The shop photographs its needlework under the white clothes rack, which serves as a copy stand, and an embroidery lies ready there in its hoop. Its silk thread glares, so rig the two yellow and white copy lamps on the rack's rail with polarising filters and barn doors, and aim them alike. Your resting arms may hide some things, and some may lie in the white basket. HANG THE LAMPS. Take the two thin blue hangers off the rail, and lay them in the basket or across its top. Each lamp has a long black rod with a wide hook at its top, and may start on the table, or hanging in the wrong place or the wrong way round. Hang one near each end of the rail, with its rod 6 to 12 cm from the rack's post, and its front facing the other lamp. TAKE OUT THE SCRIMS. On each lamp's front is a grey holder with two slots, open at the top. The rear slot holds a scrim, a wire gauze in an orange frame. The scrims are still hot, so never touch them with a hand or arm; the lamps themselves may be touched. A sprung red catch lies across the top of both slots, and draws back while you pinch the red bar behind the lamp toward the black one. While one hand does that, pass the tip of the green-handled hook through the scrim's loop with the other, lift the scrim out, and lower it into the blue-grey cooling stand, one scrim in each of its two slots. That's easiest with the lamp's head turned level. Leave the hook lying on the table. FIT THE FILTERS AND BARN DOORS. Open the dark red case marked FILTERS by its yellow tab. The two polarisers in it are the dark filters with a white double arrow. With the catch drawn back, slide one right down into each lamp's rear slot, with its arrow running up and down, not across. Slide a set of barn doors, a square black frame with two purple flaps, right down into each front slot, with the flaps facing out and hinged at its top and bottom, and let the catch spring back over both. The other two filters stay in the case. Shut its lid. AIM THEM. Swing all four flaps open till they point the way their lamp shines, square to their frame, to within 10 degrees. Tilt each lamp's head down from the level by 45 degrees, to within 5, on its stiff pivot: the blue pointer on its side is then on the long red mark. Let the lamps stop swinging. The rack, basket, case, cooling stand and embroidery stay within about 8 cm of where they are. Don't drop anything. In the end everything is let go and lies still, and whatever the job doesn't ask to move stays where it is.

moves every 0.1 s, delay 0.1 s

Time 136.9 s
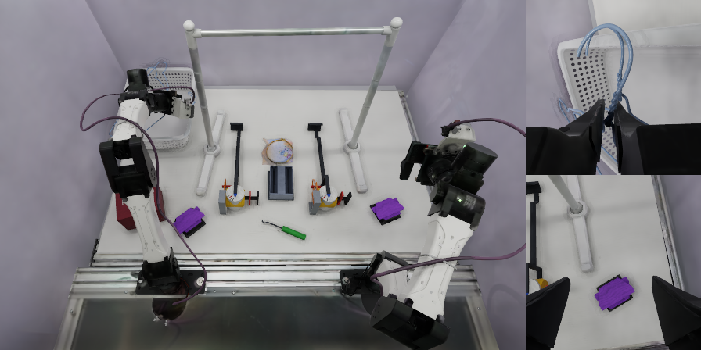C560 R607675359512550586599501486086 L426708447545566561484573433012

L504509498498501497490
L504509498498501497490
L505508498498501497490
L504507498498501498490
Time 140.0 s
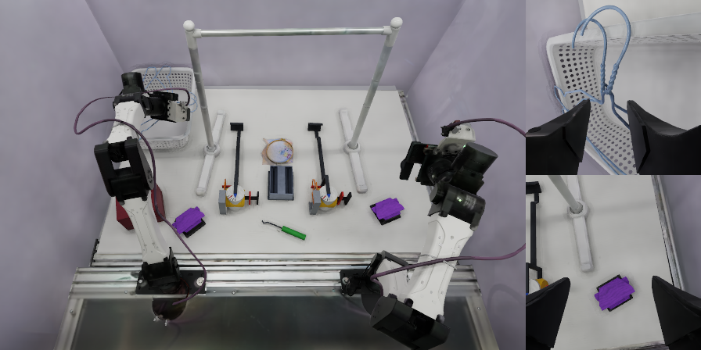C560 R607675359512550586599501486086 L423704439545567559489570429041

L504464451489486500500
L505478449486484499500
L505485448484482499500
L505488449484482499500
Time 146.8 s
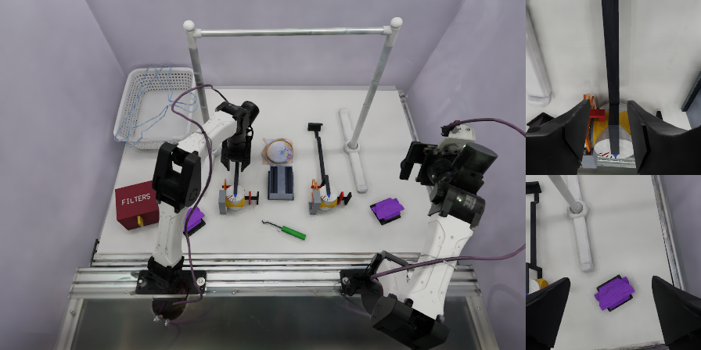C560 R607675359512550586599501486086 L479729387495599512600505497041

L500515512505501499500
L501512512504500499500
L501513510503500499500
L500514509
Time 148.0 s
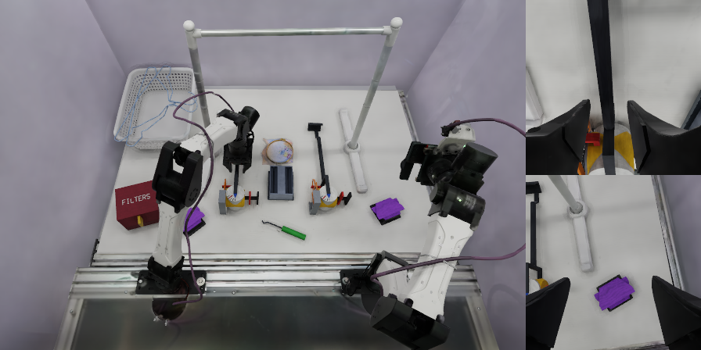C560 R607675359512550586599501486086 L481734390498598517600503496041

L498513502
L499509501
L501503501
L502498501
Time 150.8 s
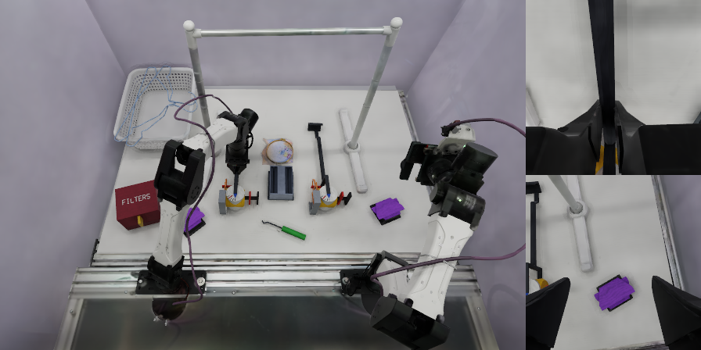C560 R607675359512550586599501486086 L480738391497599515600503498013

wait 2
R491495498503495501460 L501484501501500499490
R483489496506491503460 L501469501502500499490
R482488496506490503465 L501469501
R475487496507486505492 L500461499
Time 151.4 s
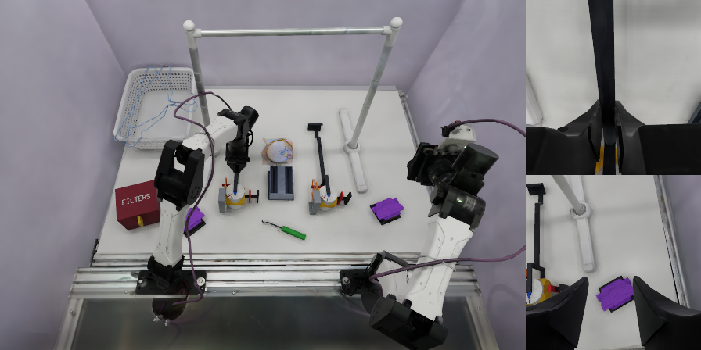C560 R605673358508547588599503489045 L481733392498599516600503498013

R470487498507483506495 L498455495
R471489498507483506500 L498454494
R469487497508482507500 L503450491502502497490
R468486496508482508500 L507451485502505495490
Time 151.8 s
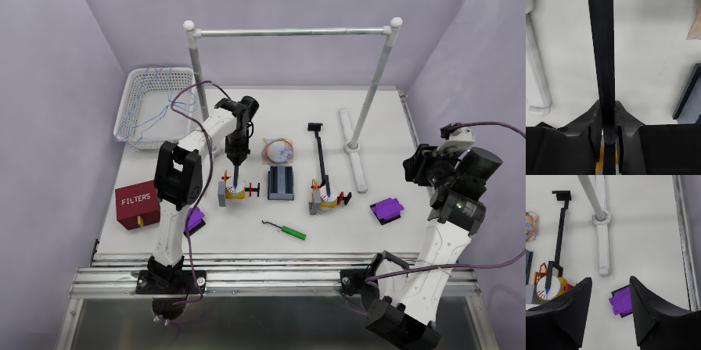C560 R599670358495541591600508501041 L481723393498598517600502498013

R468487497508482508500 L510452482502507494490
R464485497509479509500 L515454482506510490490
R461483496511477509500 L518458482510514487490
R456481495512474510500 L520461480513516484490
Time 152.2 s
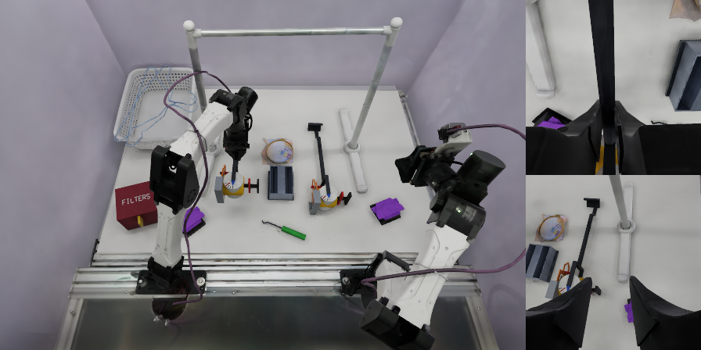C560 R591665357478532592597513518041 L483711389506598520600496491013

R452481495512472511500 L521465482514518482490
R451480494512471512500 L524467487516518481490
R452480493513471512500 L527469492517519480490
R453479492513472512500 L529470492517519480490
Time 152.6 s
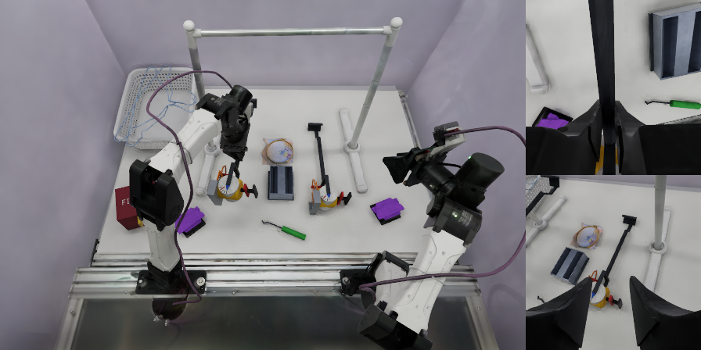C560 R580660356455518588589517542041 L486701382523593528595483475013

R455477492513473511500 L530469492518520479490
R457475492513473511500 L530467492518520478490
R459475492513474511500 L530465492519520478490
R462477493512475511500 L530464492519520478490
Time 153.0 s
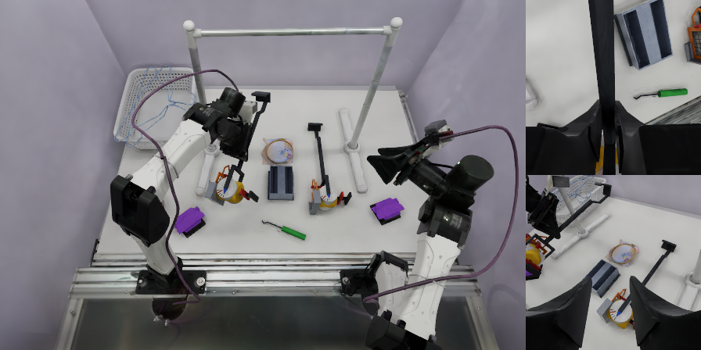C560 R568655355434501575574519565041 L491694378543584533586473458013

R462477494511476511500 L531463492519520477490
R464474494512477512500 L532463491519520477490
R465473496513479512500 L532463491519520477490
R466473494513479513500 L532461490520521477490
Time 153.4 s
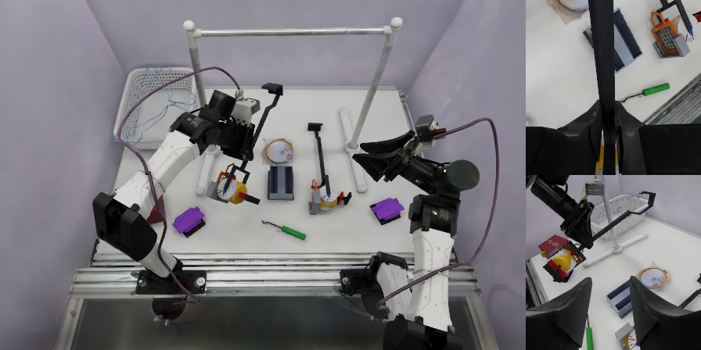C560 R556649354418487556554517583041 L496686373561571535573466441013

R465470491515479512500 L531460490520521477490
R467466489516480513500 L531459489520521476490
R468464488517481514500 L531458488520522476490
R466464490516483514500 L530458487520521476490
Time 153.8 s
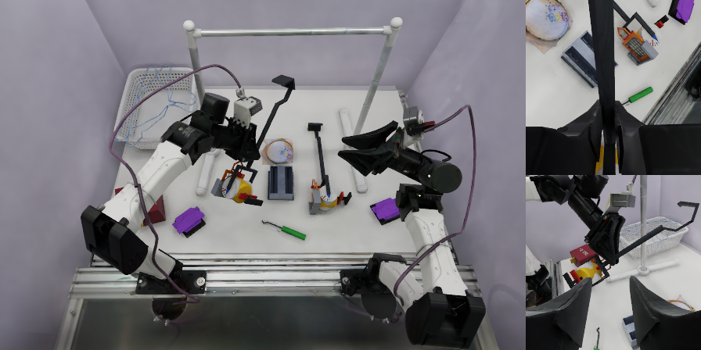C560 R545644353409475532530510595041 L502678369577555531557463426013

R463462492516485513500 L529457486520521477490
R473463493513491511500 L523464490517517481490
R479470500508498508500 L523463488517517480490
R482481509502503506500 L523461486517518479490
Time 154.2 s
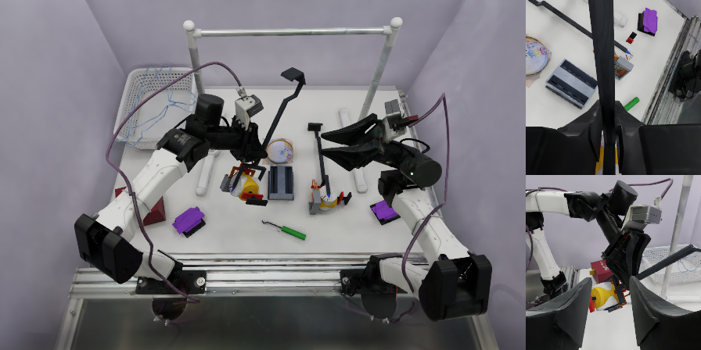C560 R535638351407466513514500599041 L507670366588539525540464416013

R485487511499504504500 L524460483518519478490
R491491512497504503500 L524456481519521477490
R498493514497506503500 L525457481519521477490
R500494512497505503500 L525460482518521477490
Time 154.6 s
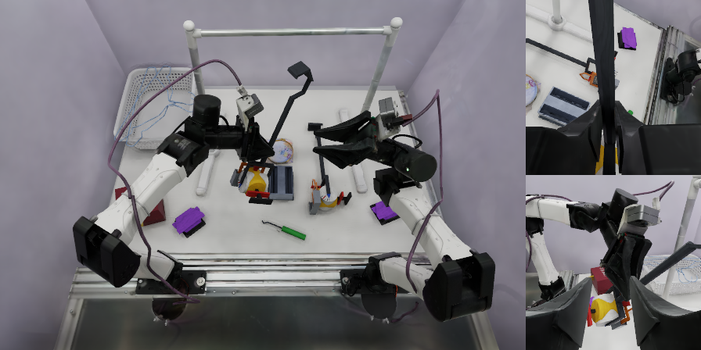C560 R531636351407465512514498599041 L512663363596523515522470407013

R500493510497504503500 L524460481518521477490
R500492508497504503500 L522460480517521477490
R500493507497503503500 L517467484514517482490
R500496505498502502500 L515472486513515484490
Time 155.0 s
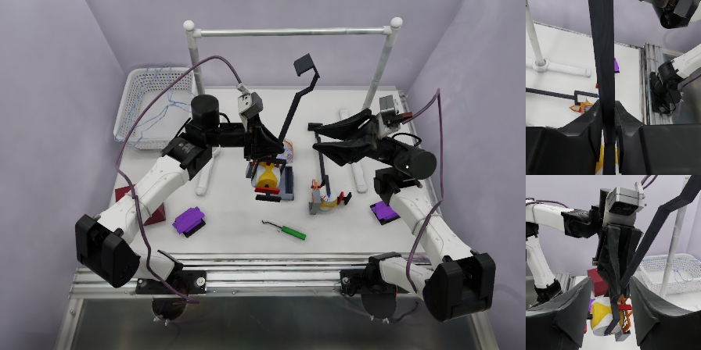C560 R532635353408463516517500599041 L517653358600504501501480402013

R499498502 L514479488511513486490
L514483489510512487490
L512487491508511489490
L509489494508508490490
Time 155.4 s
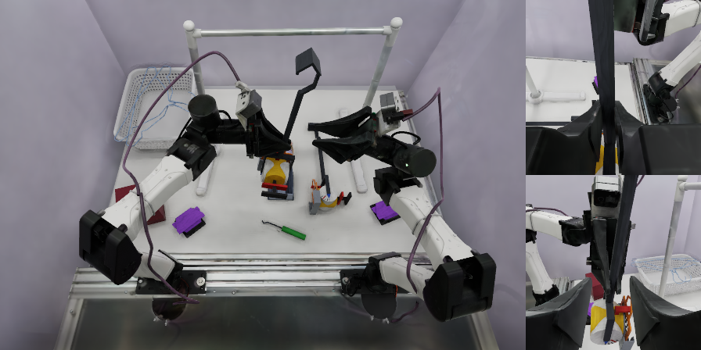C560 R531634354409462517518501598041 L520647355599494490490489401013

L507489497507506491490
L506490498507505491490
L506491499507505491490
L506492500507504491490
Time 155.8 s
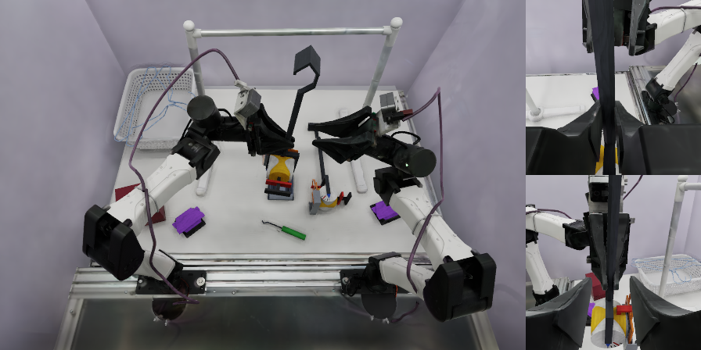C560 R531634354409462517518501598041 L521643355598488485484496401013

L505494500506503492490
L504496499504502494490
L503499499503502496490
L503502500501501497490
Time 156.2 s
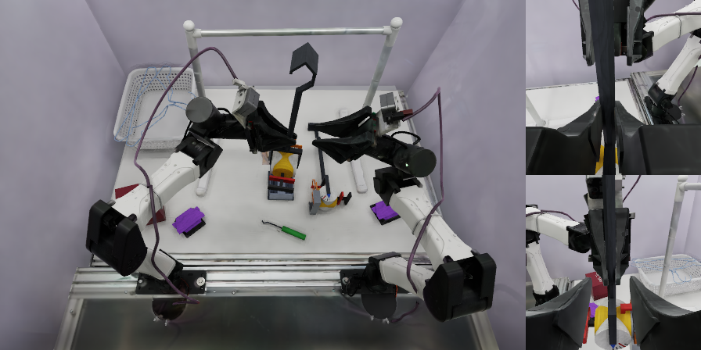C560 R531634354409462517518501598041 L522641355597484482482501402013

L504503500
L504504501
L503504501
L502503501
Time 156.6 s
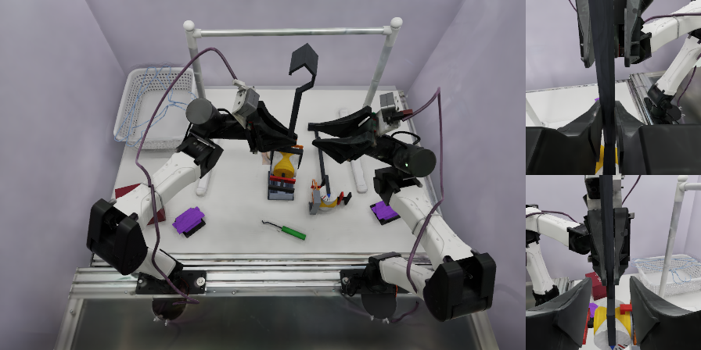C560 R531634354409462517518501598041 L522642354597484481481501402013

L501499501
L500496501
L500496501
L500498501
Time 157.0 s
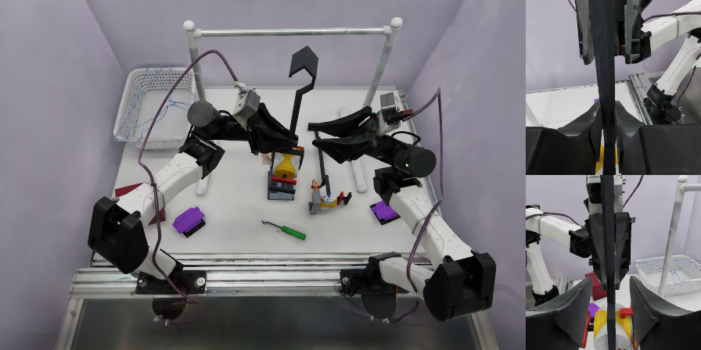C560 R531634354409462517518501598041 L523642354596483480480502402013

hold
hold
hold
hold
hold
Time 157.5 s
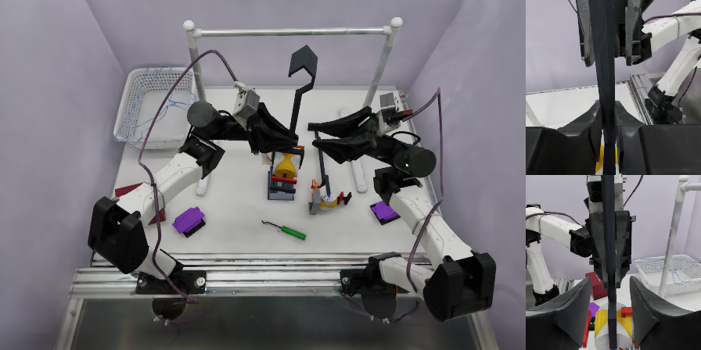C560 R531635354409463516518501598041 L523642355597482481481502402013

hold
hold
hold
R490498504
R480497508498500501500
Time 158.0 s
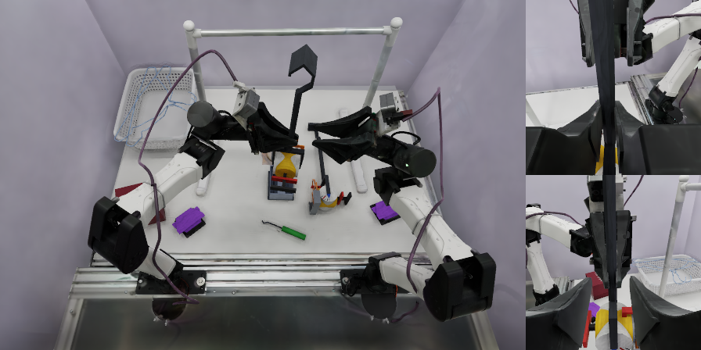C560 R531634354409463516517500599041 L523642355597482481481502402013

R473490508499500502500
R472484509499503503500
R483487511499505503500
R492491511499507503500
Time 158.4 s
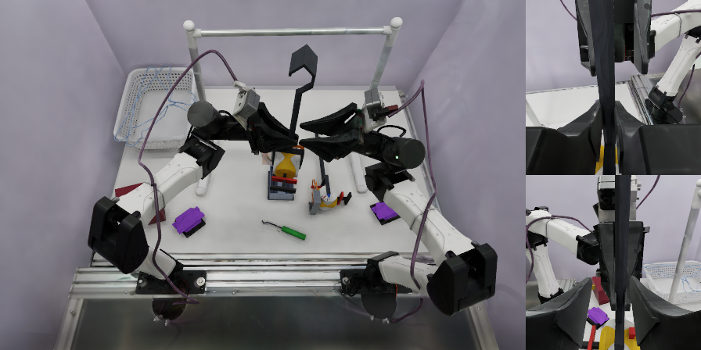C560 R522630352408462510511499599041 L523642355597482481481501402013

R500499513498507502500
R501502512497506501500
R501501509498504501500
R501501508498504501500
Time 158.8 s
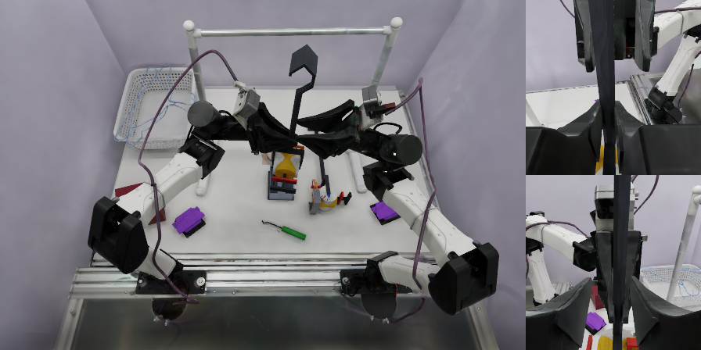C560 R521630354409461513514499599041 L523642355597482481481501402013

R495498507498503501500
R491496506
R488494504
R489494503
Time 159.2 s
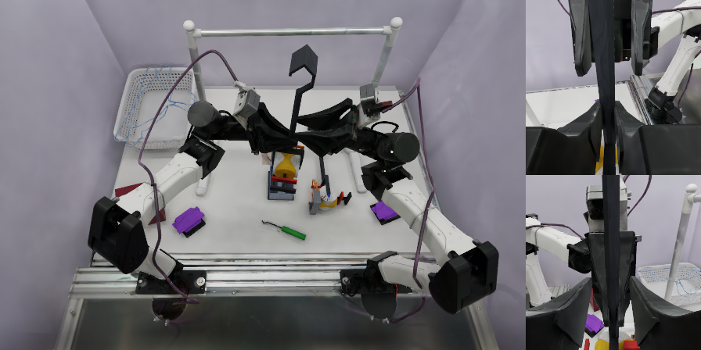C560 R519630355409461515516501599041 L523642355597482481481501402013

R491494503
R492495502
R492494502
R492494501
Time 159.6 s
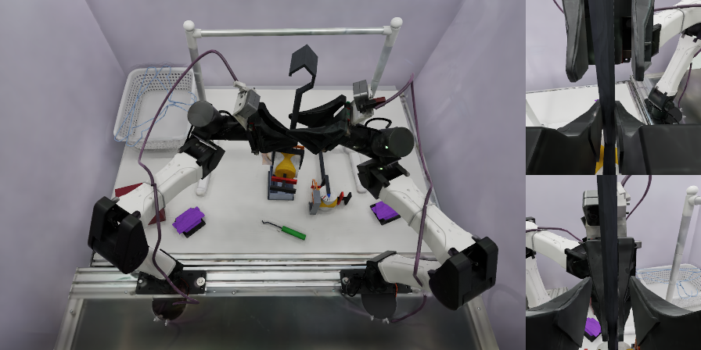C560 R517628356409461516517501599041 L523642355597482481481501402013

R494495500
R496496500
R499497499
R499497499
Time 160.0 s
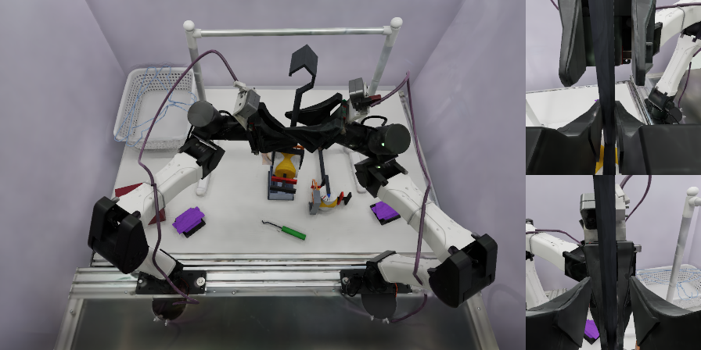C560 R515628357409461517518502598041 L523642355597482481481501402013

R500497498
R500497497
R500497497
R500498497501499501460
R500498498501499501460
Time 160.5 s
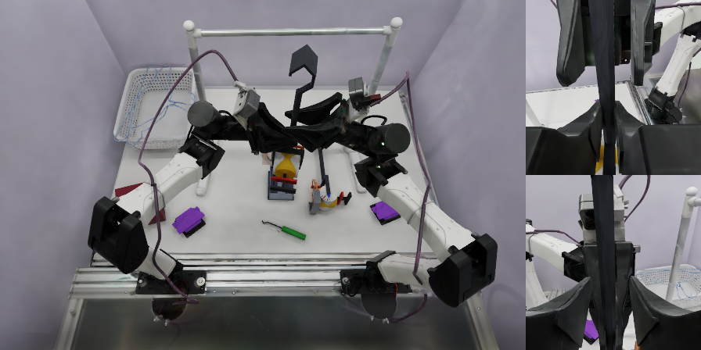C560 R515628357409461517518502598028 L523642355597482481481501402013

R500498498501499501473
R500498499501500501489
R500498499501500501489
R500498499501500501489
R500498499
R500498499
hold
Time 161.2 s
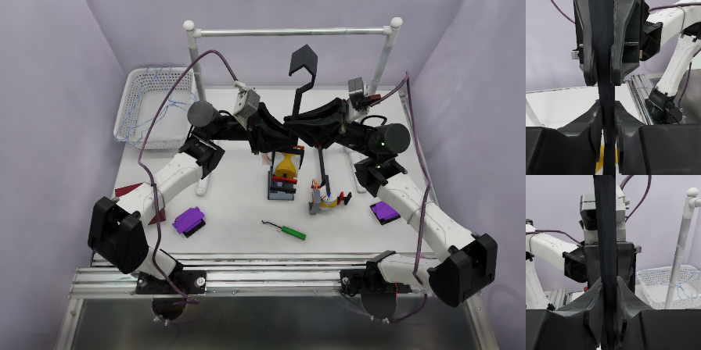C560 R515628357409461517517501598012 L523642355597482481481501402013

hold
L500500500500501500527
L500500500500501500527
L500500500500501500525
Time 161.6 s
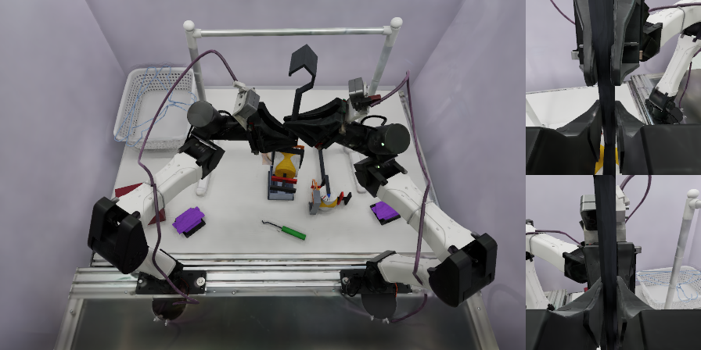C560 R515627356409460516517500599012 L523641355597482481481502402037

hold
hold
hold
hold
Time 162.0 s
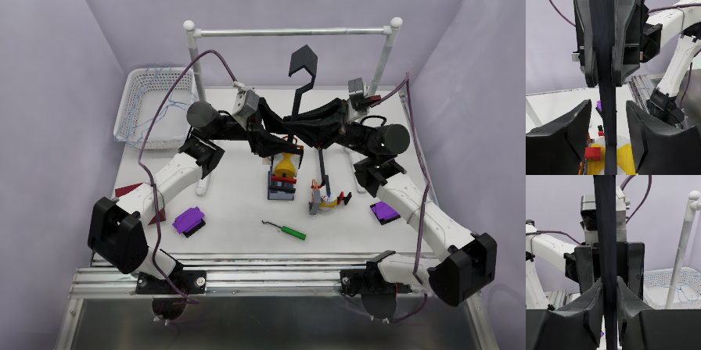C560 R515627356410460516517500599012 L523641355596482481481503402039

L491503502499500501500
L481505504499498501500
L470507505
L464510506
L471508502
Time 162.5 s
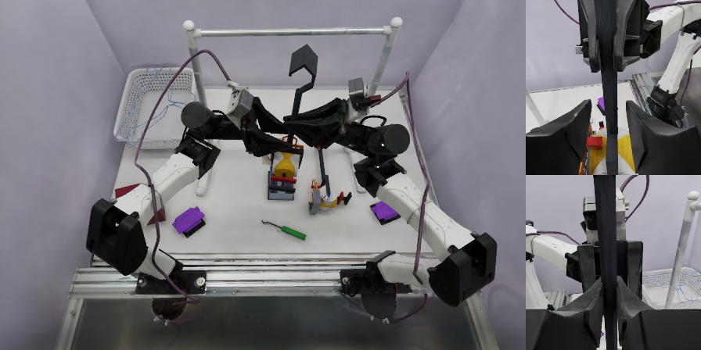C560 R515627356410460516517500599012 L516642357597482483483503401039

L477508500
L481509499498502501500
L481510501497501501500
L482511503496501502500
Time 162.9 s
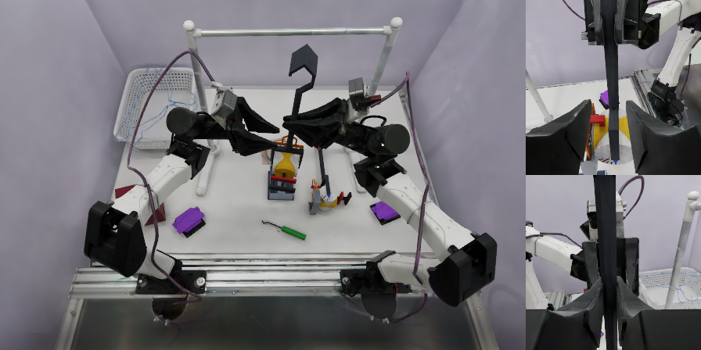C560 R515627356410460516517500599012 L510643357597482483483504402039

L486511502496501502500
L490511502496501502500
L492511502496501501500
L492510502496501501500
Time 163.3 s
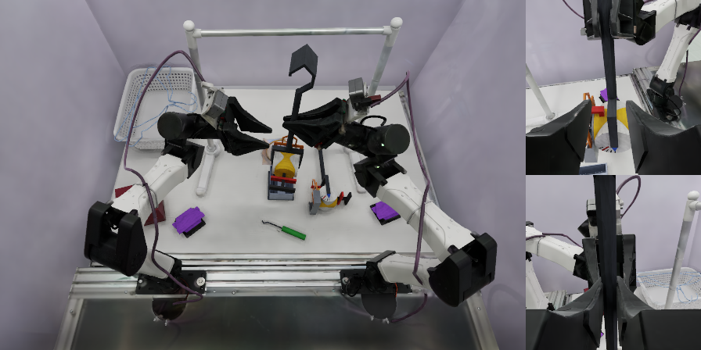C560 R515627357410460516517501599012 L507643357596482481481505402039

L490510503496501501500
L491510504495501501500
L493512505494501502500
L497513506493500502500
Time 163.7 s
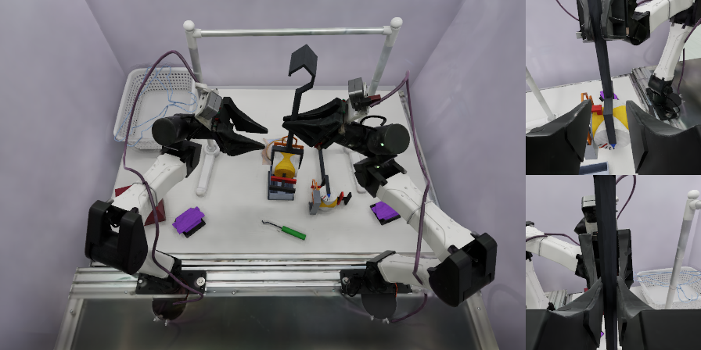C560 R515627357410460516517501599012 L504642356596482479480508402039

L498513507493500502500
L499513508493499502500
L499513508493499502500
L499513509493498502500
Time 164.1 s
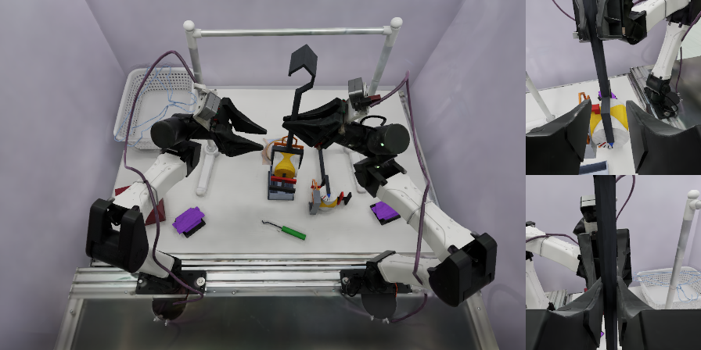C560 R515627357410460516517501599012 L504642355596482478479508403039

L500512509493498502500
L500509507494499501500
L501505505496499501500
L501502503
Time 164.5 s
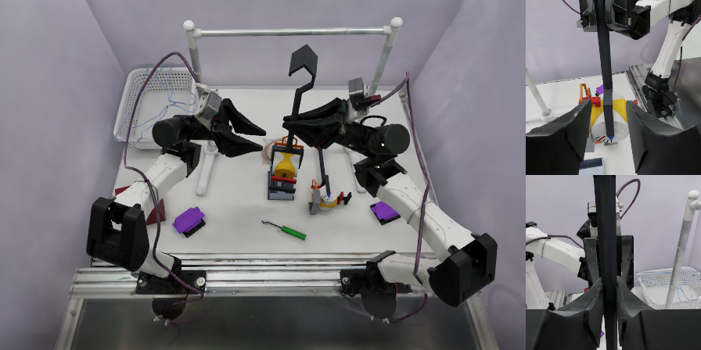C560 R515627356410460516517501599012 L504645357596483480480502402039

hold
L500497499
L500496499
L499496498503500498500
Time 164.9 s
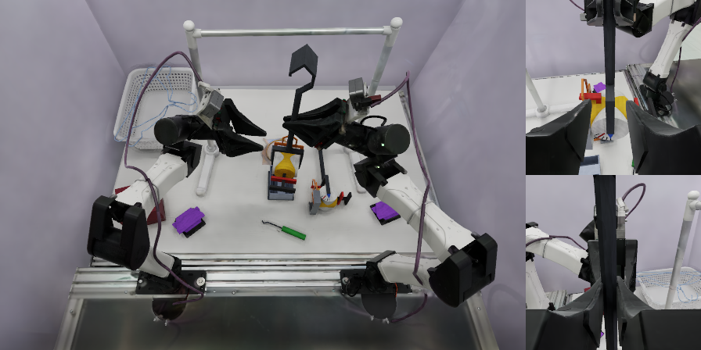C560 R515627356410460516517501599012 L504646358597483480480499402039

L499496498503500498500
L499496498
L500497499
L500498499
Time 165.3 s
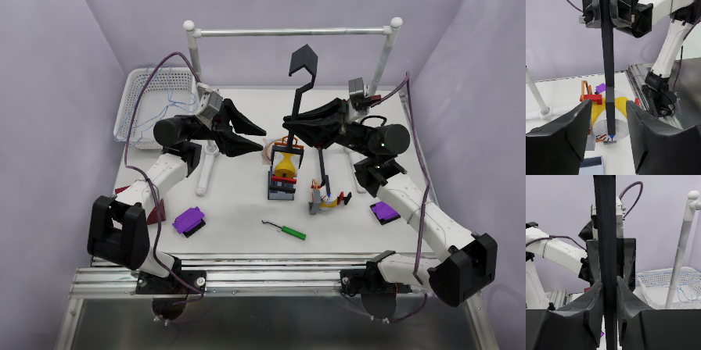C560 R515627356410460516517501599012 L504645357596483480480503402039

hold
hold
hold
hold
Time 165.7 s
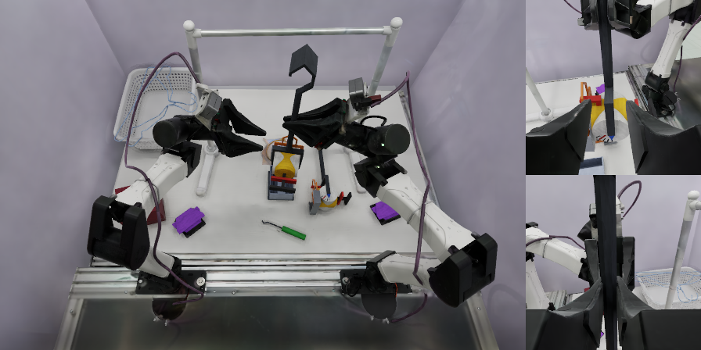C560 R515627356410460516517501599012 L504645357596483479480503402039

hold
L491501502499495502500
L481502502500490503500
R496499503501507500490 L470505502498483505500
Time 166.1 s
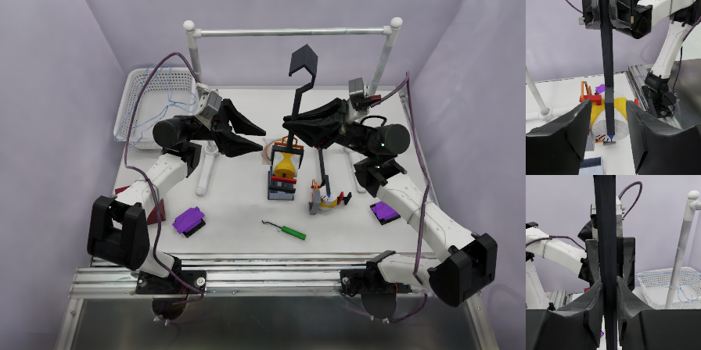C560 R515627356410460516517501599012 L502647358597483483483499402039

R493498506502513501490 L463504500499478506500
R485503516501521501490 L462505502498476508500
R479510524499525500490 L462510508496476510500
R477515532498529499490 L463519518493476511500
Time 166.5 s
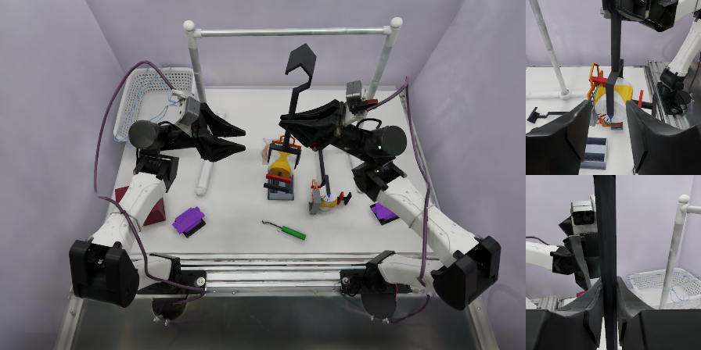C560 R511626357413458526529500596012 L490644357599487506506501400039

R479517537497531498490 L462525524490477512500
R486515533498525497490 L472519519493484509500
R488510531500524498490 L473516517494486509500
R490502527502524500490 L473514515495488508500
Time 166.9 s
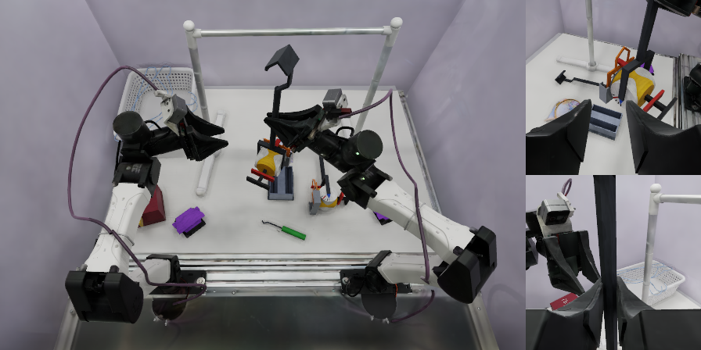C560 R505632365421462548551503586012 L479652365596498530529491405039

R489495520504521502490 L474508514497489507500
R486493519504522503490 L469508514497487508500
R487487522505525504490 L468510514496485508500
R485482523506528505490 L465508511496483509500
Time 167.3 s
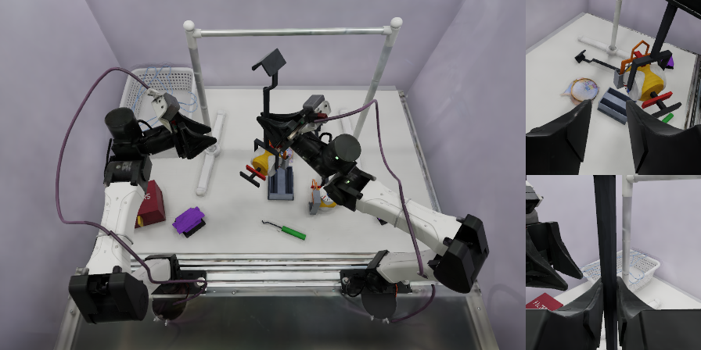C560 R500638371431467565568503574012 L469656371588506546547487413039

R484481522506529505490 L466506506496482510500
R486482523506529506490 L468506501496482510500
R488483523506530506490 L470505497496481510500
R489483523506530506490 L472504491496481510500
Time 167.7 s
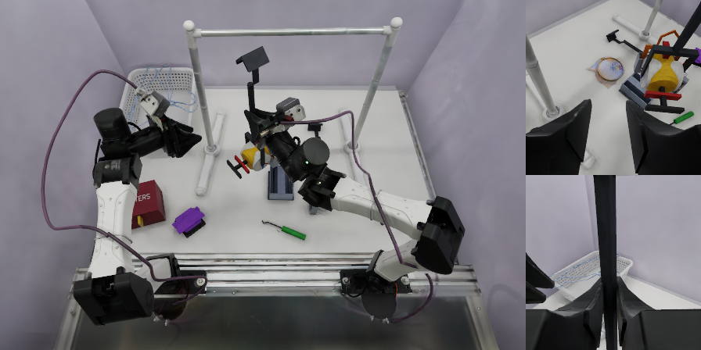C560 R493640378451467580585501553012 L458661375575518564567483427039

R488483521505530506490 L473502488496481511500
R487485519505529505490 L474504484495480510500
R487487518504528505490 L475507482493479509500
R491489524504528504490 L478507478494479509500
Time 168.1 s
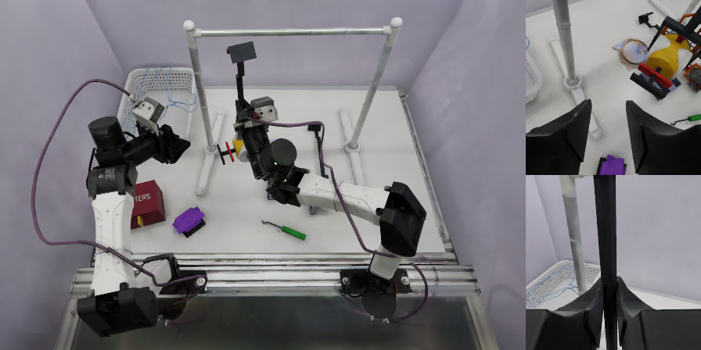C560 R488641386477465591597501525012 L449665372556531577583485446039

R494492530503529503490 L480507476495480509500
R496491537503521502490 L482506475496482508500
R497490539503512500490 L483507476496483506500
R497490538503505498490 L485508480496485505500
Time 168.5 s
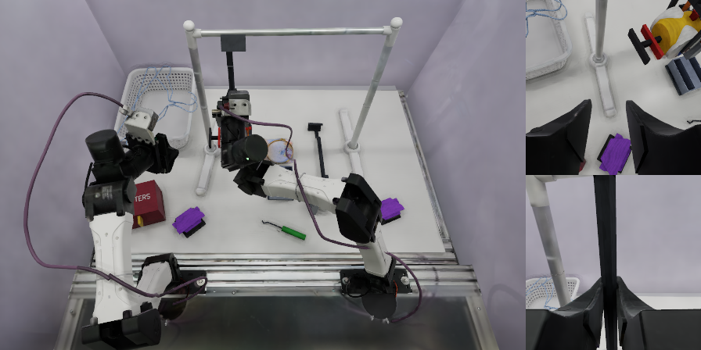C560 R484641395500464593600504501012 L442667365534538586594492467039

R497488532504501498490 L486508480496486504500
R489491523503498496490 L487506481497487503500
R482498515502496494490 L489504482499489503500
R477500509501494494490 L491502484500491502500
